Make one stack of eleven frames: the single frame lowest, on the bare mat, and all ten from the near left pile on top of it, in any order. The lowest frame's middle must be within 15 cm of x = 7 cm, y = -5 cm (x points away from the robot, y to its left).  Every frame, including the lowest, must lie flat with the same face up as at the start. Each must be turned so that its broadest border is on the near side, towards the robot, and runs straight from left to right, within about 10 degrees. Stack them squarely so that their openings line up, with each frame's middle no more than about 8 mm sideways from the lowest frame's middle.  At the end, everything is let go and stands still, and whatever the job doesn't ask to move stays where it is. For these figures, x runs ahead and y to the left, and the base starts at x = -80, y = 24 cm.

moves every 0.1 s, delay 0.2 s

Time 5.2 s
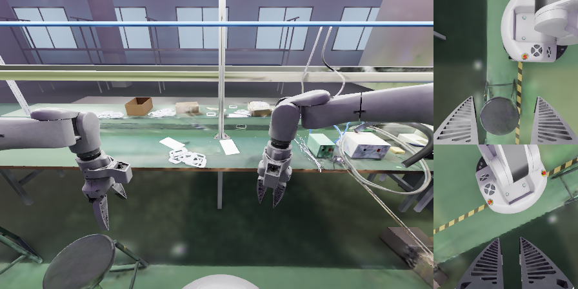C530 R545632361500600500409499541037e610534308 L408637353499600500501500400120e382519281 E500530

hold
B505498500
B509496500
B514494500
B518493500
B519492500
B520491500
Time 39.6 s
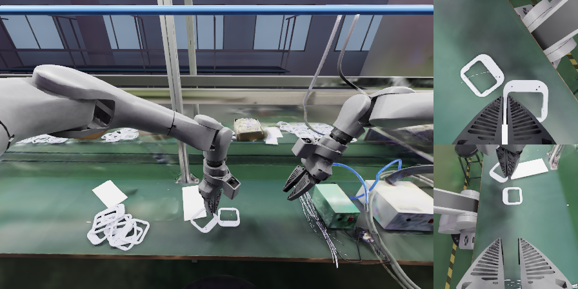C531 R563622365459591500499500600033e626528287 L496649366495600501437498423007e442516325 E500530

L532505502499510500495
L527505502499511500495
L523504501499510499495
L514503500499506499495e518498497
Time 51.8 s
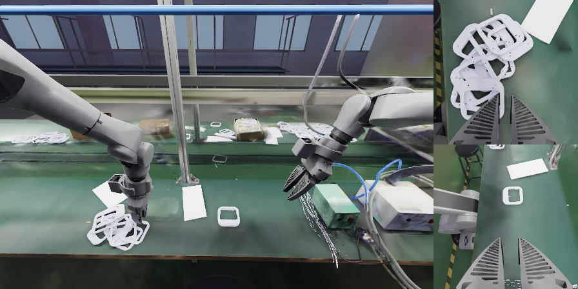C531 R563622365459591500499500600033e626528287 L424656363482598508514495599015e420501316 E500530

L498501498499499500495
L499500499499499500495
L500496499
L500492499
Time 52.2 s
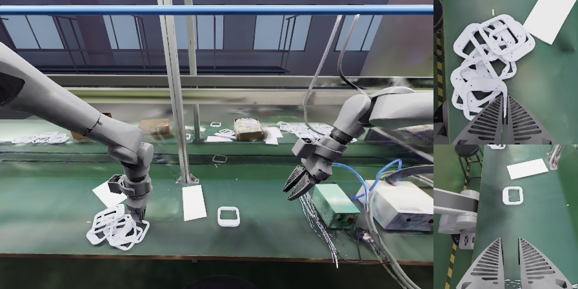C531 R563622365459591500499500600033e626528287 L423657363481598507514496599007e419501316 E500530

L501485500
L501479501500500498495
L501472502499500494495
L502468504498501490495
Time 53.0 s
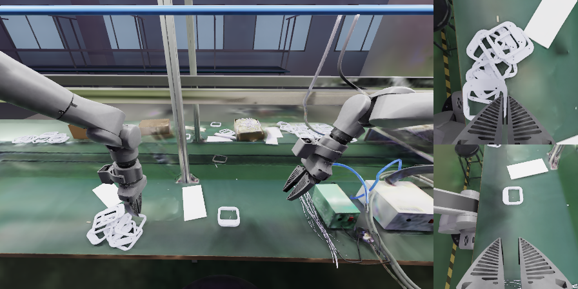C531 R563622365459591500499500600033e626528287 L423645361490599503513499599007e413493309 E500530

L501497503
L501498503
L501498503
hold
hold
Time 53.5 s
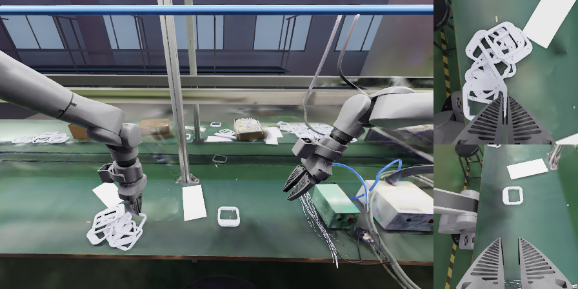C531 R563622365459591500499500600033e626528287 L423645362490599503513498599007e413493309 E500530

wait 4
L515502501501493499495
L530503503502486499495
L519506497500490500495
L517508494499490501495
L529506498500486500495
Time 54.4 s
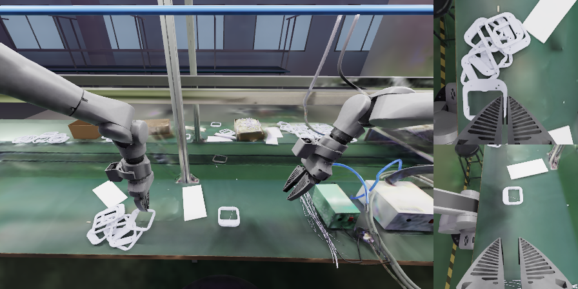C531 R563622365459591500499500600033e626528287 L431644365492600505503495600007e415494310 E500530

L524507498499488500495
L523509496499488500495
L529508498500486500495
L523508496500489501495
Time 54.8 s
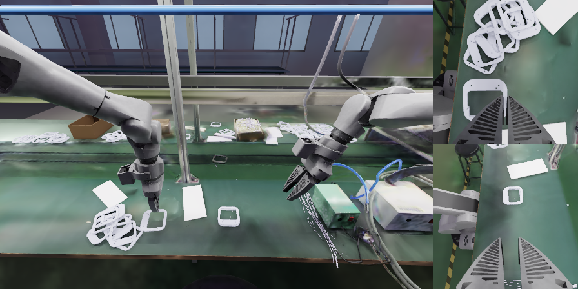C531 R563622365459591500499500600033e626528287 L442644366493600504486495599007e420497314 E500530

L523508496499488501495
L529507497499486500495
L523508497499488500495
L524509496499488500495
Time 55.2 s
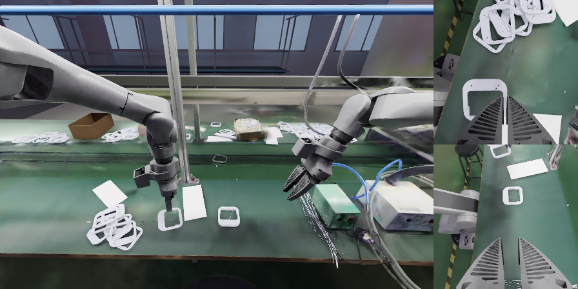C531 R563622365459591500499500600033e626528287 L454645367493600505468494594007e426502318 E500530

L530508497500486500495e527510509
L525508496499489501495e528505507
L527505500500489500495
L533506500500487499495
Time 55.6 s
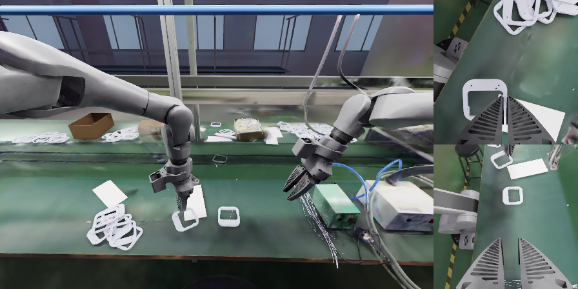C531 R563622365459591500499500600033e626528287 L465647368494600504450494586007e434506322 E500530

L526507498499489500495e529506504
L527507497499489501495e532505503
L535503503501487500495
L530504501501489499495
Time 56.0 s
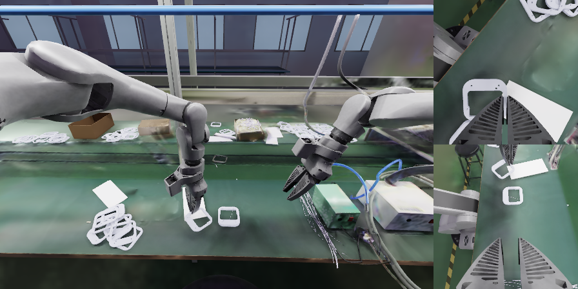C531 R563622365459591500499500600033e626528287 L477649368494600502435494576007e444509324 E500530

L529506500500489499495
L530506500500488500495e530509499
L528507500500490500495e529509498
L518504499500495500495
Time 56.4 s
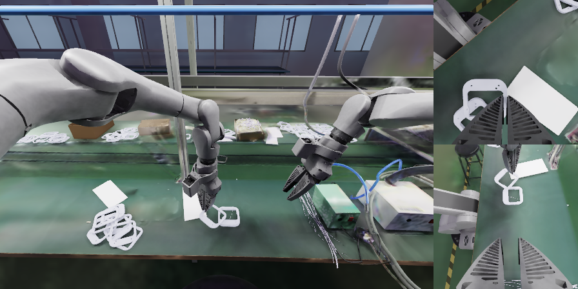C531 R563622365459591500499500600033e626528287 L489649370495600503423494563007e454512325 E500530

L510505498500491500495
L509506497500484499495
L508506498501482499495
L505505498500482499495
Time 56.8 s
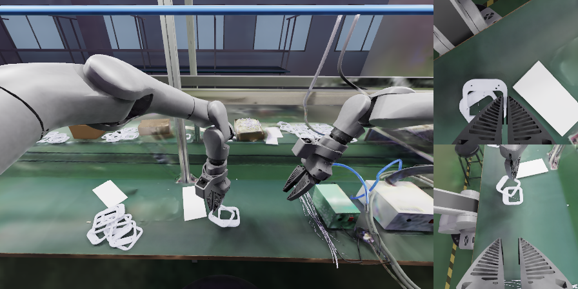C531 R563622365459591500499500600033e626528287 L496651371495600503414494551007e460514324 E500530

L503504497500481499495
L502505497500481499495
L502505497500481499495
L502505498500481499495
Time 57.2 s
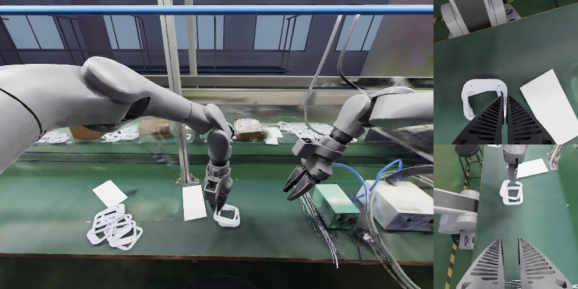C531 R563622365459591500499500600033e626528287 L498652371496600503404496526007e459515324 E500530

L502506497499488500495
L502507497499495500495
L504508496
L505507495499498500495
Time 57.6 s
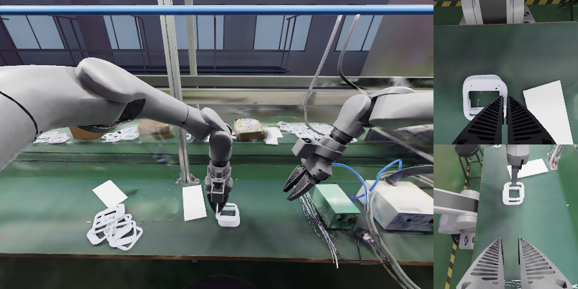C531 R563622365459591500499500600033e626528287 L499653372497600503400497506007e457516325 E500530

L505507495
L504507495499498500495
L504506495499498500495
L503504496
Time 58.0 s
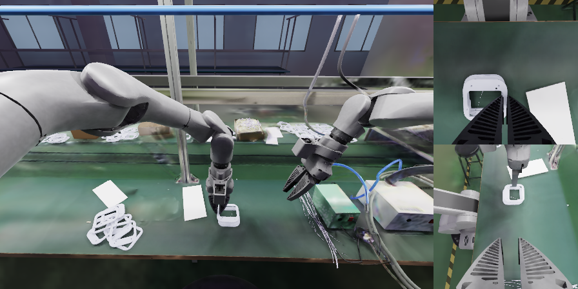C531 R563622365459591500499500600033e626528287 L500655372497600503400497503007e458517325 E500530

L502503496
L501503495
L501502494
L501502494
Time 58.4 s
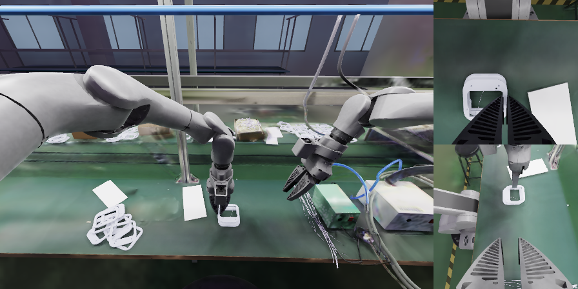C531 R563622365459591500499500600033e626528287 L501656372497600503400497502007e458518325 E500530

L501502496
L501501497
hold
hold
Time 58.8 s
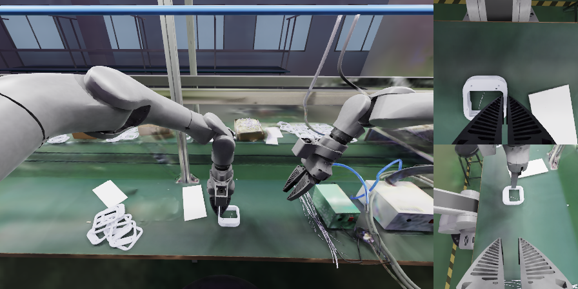C531 R563622365459591500499500600033e626528287 L501656371497600502400497502007e459518325 E500530

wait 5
L500500501500499500514
L500500500500499500513
L500500501500500500510
hold
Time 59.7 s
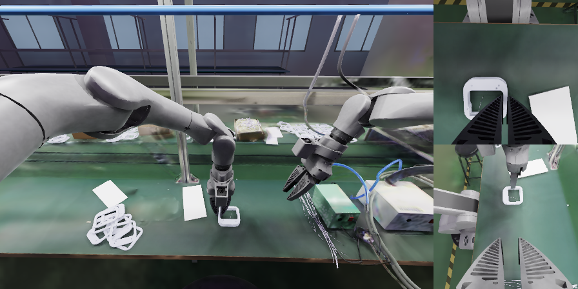C531 R563622365459591500499500600033e626528287 L501656370497600502400497501013e459518325 E500530

hold
hold
L498491499500501500507
L497482499500501500507
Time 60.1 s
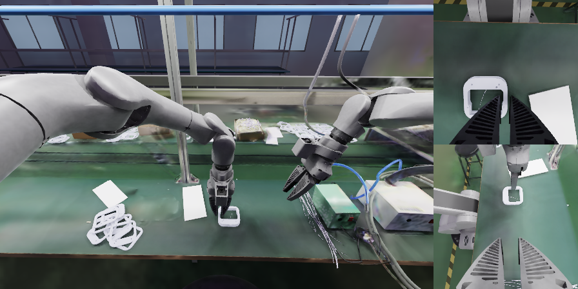C531 R563622365459591500499500600033e626528287 L501656371497600502400497501018e458518325 E500530

L487474500501503500500
L477472500501505501500
L465470500501507501500
L458469499501507501500
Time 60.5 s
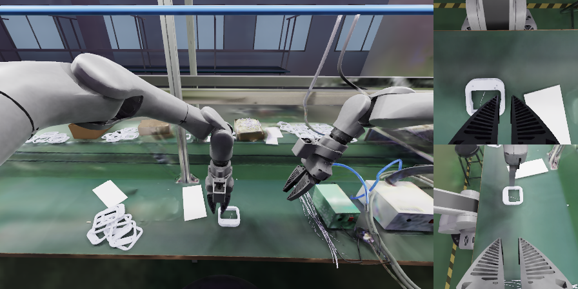C531 R563622365459591500499500600033e626528287 L499650369497600502400496505024e454512324 E500530

L455468498501507501500
L456468498501508501500
L461472499501508501500e464481489
L465477499501507501500e468487490
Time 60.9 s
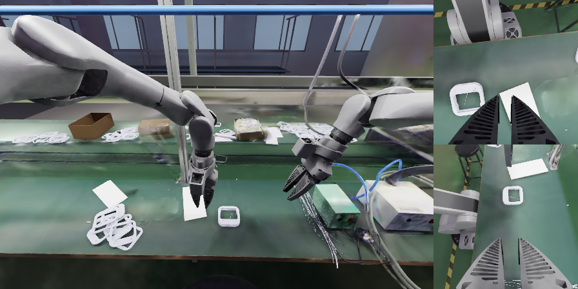C531 R563622365459591500499500600033e626528287 L482639367495600502401495515024e442502322 E500530

L470484498500505501500
L469492497500507501500
L465498497501509501500
L471500496500507501500
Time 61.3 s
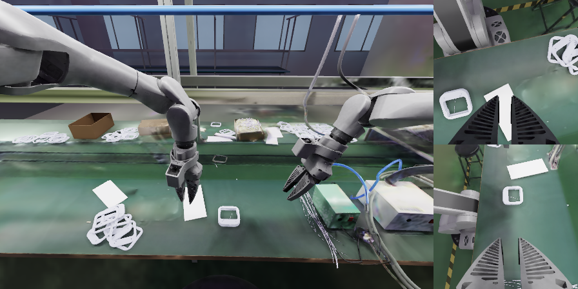C531 R563622365459591500499500600033e626528287 L469631366494600503404493525024e431496318 E500530

L472503496500507501500
L467508496500509502500
L467509495500508502500
L467510493500508501500
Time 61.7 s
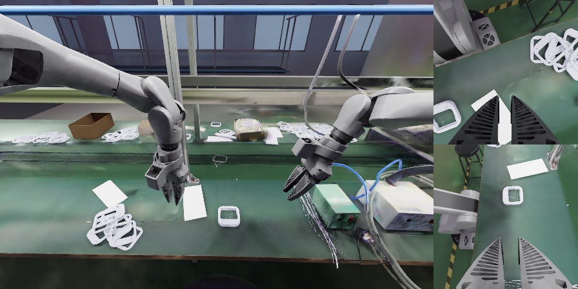C531 R563622365459591500499500600033e626528287 L457632365492600505408491537024e423496315 E500530

L466511492499509501500
L468510492499508501500
L468510492499508501500
L467511493499509502500
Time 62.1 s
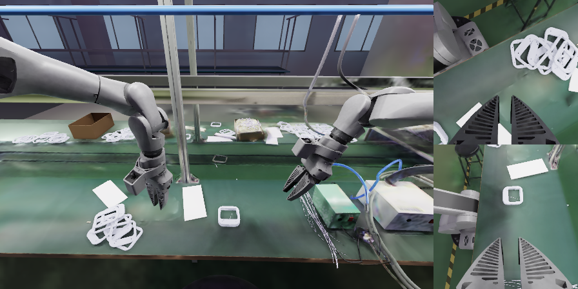C531 R563622365459591500499500600033e626528287 L443636363490599507413488548024e414499312 E500530

L468511492499508502500
L468511492499508501500
L466511492499508501500
L469510492499507502500
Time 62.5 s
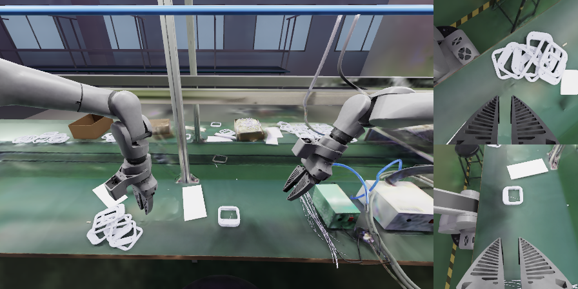C531 R563622365459591500499500600033e626528287 L430640361488599508421486559024e407502308 E500530

L470510491498508502500e491498491
L471510493499508501500e494495492
L478504501501507501500
L485501503501505500500
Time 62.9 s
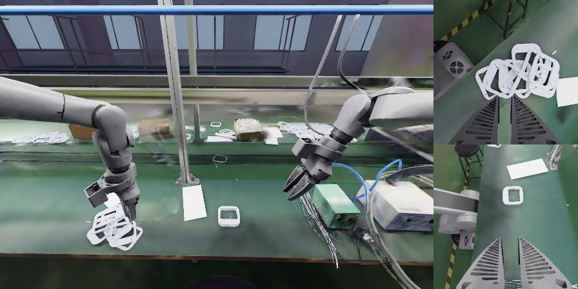C531 R563622365459591500499500600033e626528287 L417645357486599506429486569024e401503304 E500530

L490502501500510501500
L492503501500516503500
L495503501499518504500
L496503502499518504500
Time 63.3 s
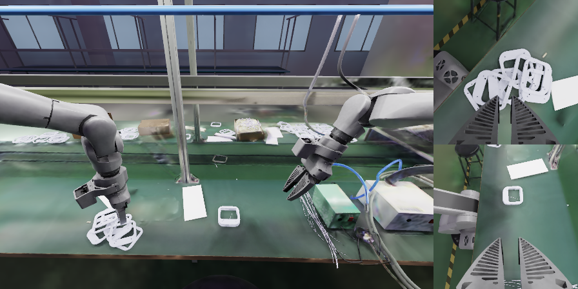C531 R563622365459591500499500600033e626528287 L410647357485598508439484578024e400502302 E500530

L499500503500511502500
L501500503500505500500
L498502502500504500500
L497503502500504501500
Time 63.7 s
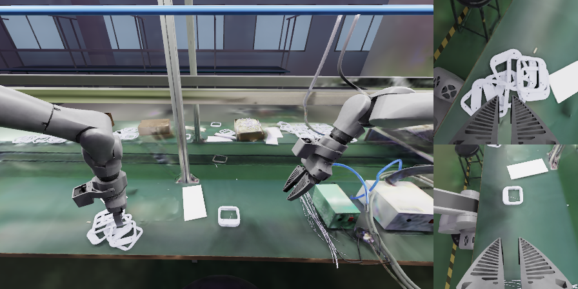C531 R563622365459591500499500600033e626528287 L408649356482598510455483588024e401501303 E500530

L497503502500504501500
L498503501500504501500
L498503500500504501500
L498503500500503500500
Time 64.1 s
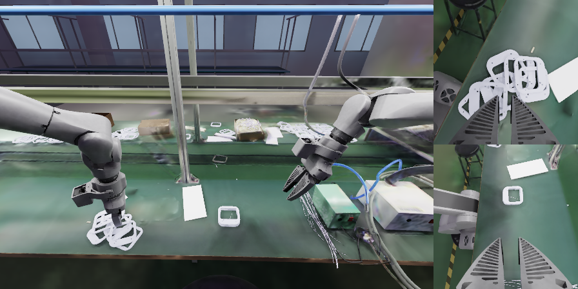C531 R563622365459591500499500600033e626528287 L406650357482598510460483590024e401501303 E500530

hold
L501499502
L500499502
L500499502
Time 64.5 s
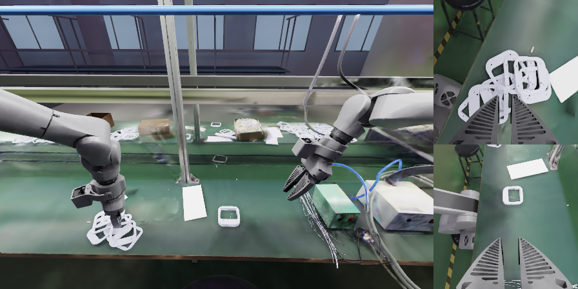C531 R563622365459591500499500600033e626528287 L406651356482598510463483591024e401501303 E500530

hold
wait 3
L502502502
L505505503501500499500
L504506501
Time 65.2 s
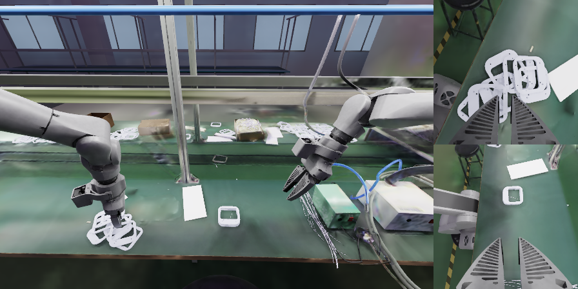C531 R563622365459591500499500600033e626528287 L406651357482598511463483591024e401501303 E500530

L501506498
L500504498
L500504499
L500505499
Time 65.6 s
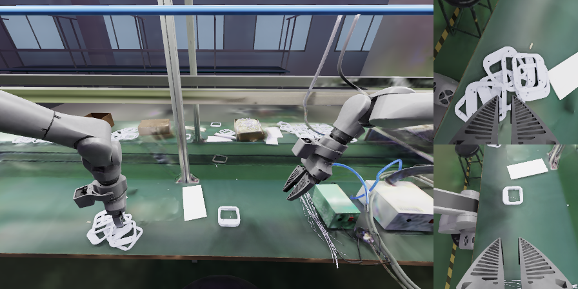C531 R563622365459591500499500600033e626528287 L407652358483598512463482591024e401502304 E500530

L500505500
L500505500
L500504499
L500503499
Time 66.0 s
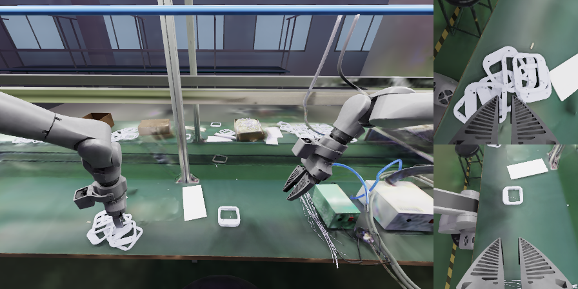C531 R563622365459591500499500600033e626528287 L407654358483598512463482591024e401503304 E500530

L500503500
L500502500500500500477
L501502500500500500477
L501501500500500500493
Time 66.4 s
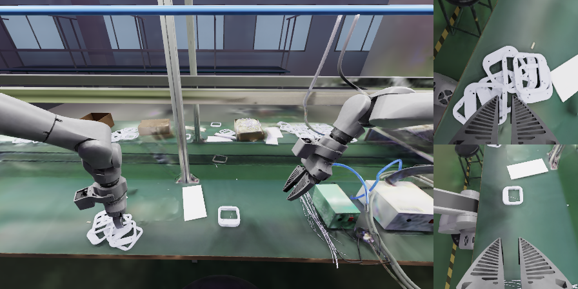C531 R563622365459591500499500600033e626528287 L406654358483598512463483591016e401503304 E500530

L500501499500500501493
L500501499500500500493
L500497499
L500493499
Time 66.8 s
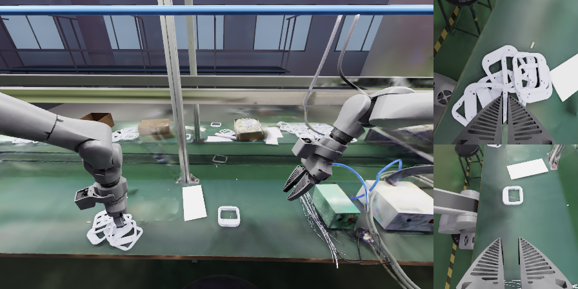C531 R563622365459591500499500600033e626528287 L407655358483598512463482591008e401503304 E500530

L501485500499500500493
L500479501499500499493
L499473502497500495493
L500470502496500492493
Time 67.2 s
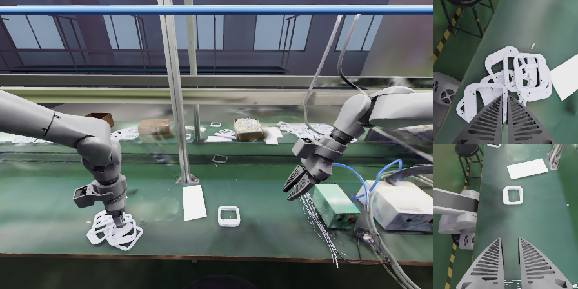C531 R563622365459591500499500600033e626528287 L407651357483598510462484591008e401501303 E500530

L500478508499500495493
L500490508
L500498503
L500499501
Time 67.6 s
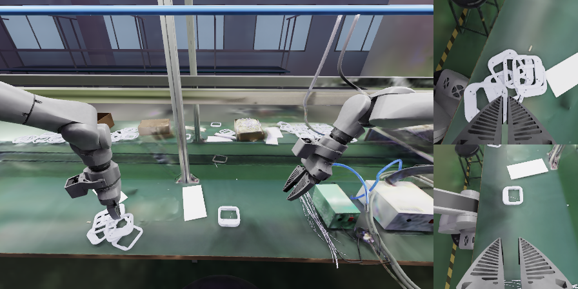C531 R563622365459591500499500600033e626528287 L407643357491599506462491592008e400496299 E500530

L499499501
L499499501
L500499501
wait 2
L515500503500501499493
L529501506499503499493
L522504501
L521506500498502500493
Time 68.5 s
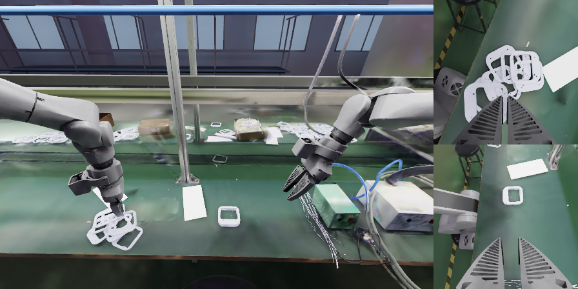C531 R563622365459591500499500600033e626528287 L411642360492599507463490592008e401495300 E500530

L529505503499502500493
L532506503499503500493
L531507502498503500493
L533506503498503500493
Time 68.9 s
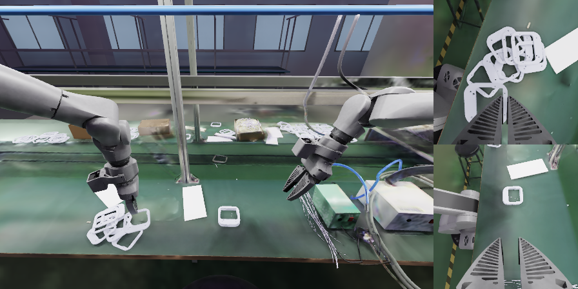C531 R563622365459591500499500600033e626528287 L423643362493600507467491594008e407496305 E500530

L531506503
L531506502498503500493
L533506502498503499493
L533506502499503499493
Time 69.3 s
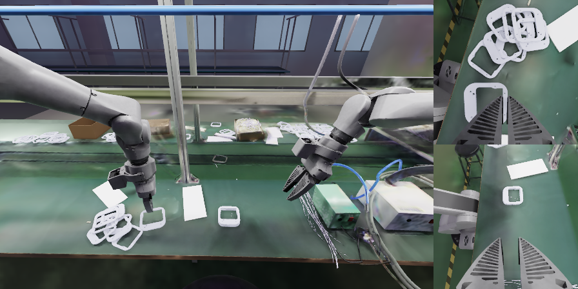C531 R563622365459591500499500600033e626528287 L436644365494600506471492595008e414497311 E500530

L532507502499503500493
L533506503498503500493
L532506503498503500493
L533506502498503500493
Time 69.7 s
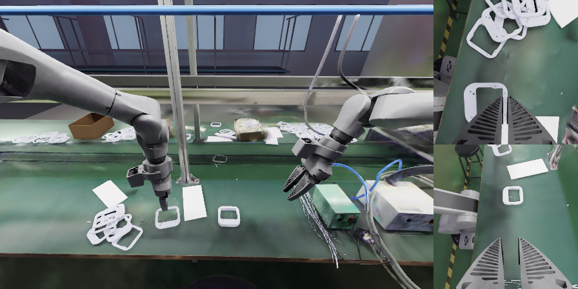C531 R563622365459591500499500600033e626528287 L450645368496600506475493597008e422499316 E500530

L535506502498503499493
L534506502499503499493
L534506502499503499493
L535506502498503500493
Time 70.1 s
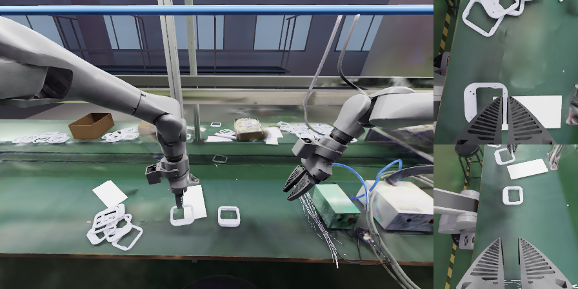C531 R563622365459591500499500600033e626528287 L464646371497600505480494598008e432502320 E500530

L534506502498502500493
L535506502499503499493
L535506501498503499493
L535506502498503499493
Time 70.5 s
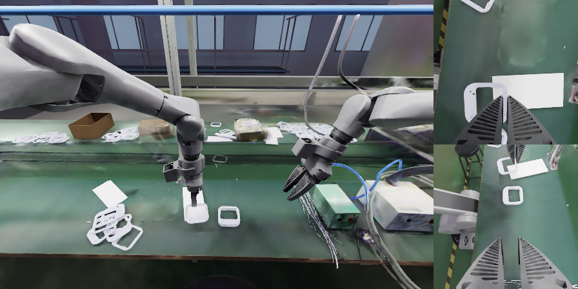C531 R563622365459591500499500600033e626528287 L477647374498600505484495598008e443505323 E500530

L536505505500504499493
L537505505500504499493
L536505504499503500493
L532507503499505499493
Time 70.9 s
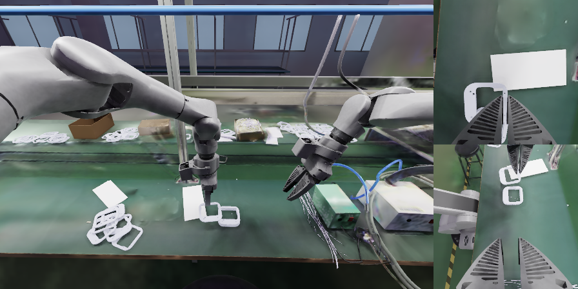C531 R563622365459591500499500600033e626528287 L491648377500600504488496599008e453509324 E500530

L528508502499506498493
L522508501499505499493
L517507500499504499493
L511505499
